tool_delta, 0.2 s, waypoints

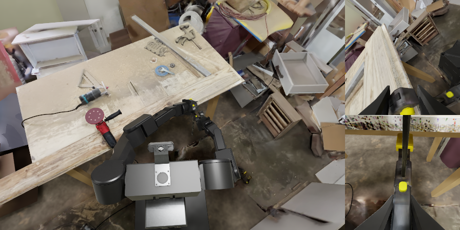R 150 1284 690, -43 55 71, 85 -1 52, 22. L 132 1156 731, 77 42 48, 10 67 -74, 38. Camera 1214, -2 87 49, 100 2 0

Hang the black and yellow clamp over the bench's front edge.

R544509494498509499478 L478532500494495500462
